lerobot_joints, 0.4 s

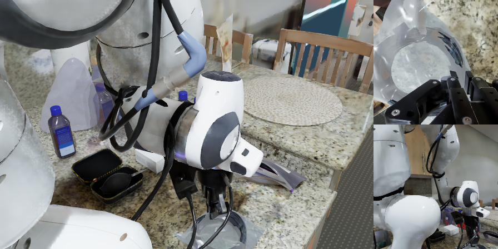R joints 27 -14 -33 -163 -15 151 47, 358 -17 97, 0 0 -100, 63 78 0, 14. Camera -96 -276 659, 69 50 -52, 59 -81 0
{"j1.pos": 26.7, "j2.pos": -14.2, "j3.pos": -32.8, "j4.pos": -163.0, "j5.pos": -15.0, "j6.pos": 150.6, "j7.pos": 47.4, "grip.pos": 15}

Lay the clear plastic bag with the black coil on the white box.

{"j1.pos": 34.5, "j2.pos": -10.4, "j3.pos": -32.2, "j4.pos": -159.4, "j5.pos": -10.9, "j6.pos": 150.7, "j7.pos": 42.7, "grip.pos": 0}
